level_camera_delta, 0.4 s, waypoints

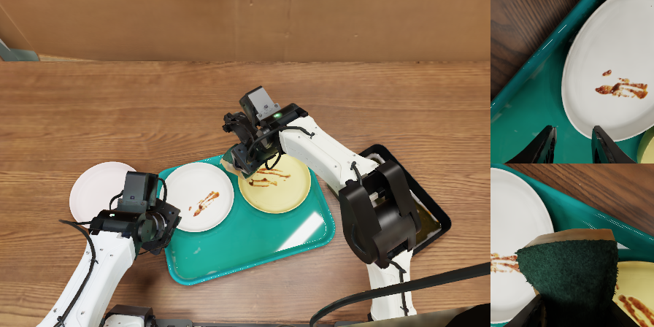R -13 823 407, -40 91 11, 70 23 67, 36. L -172 827 251, 16 94 31, 44 -35 83, 26. Camera 915, -1 90 44, 100 1 0

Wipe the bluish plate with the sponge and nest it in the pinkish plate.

R500500500500500500495 L498510494498495501501
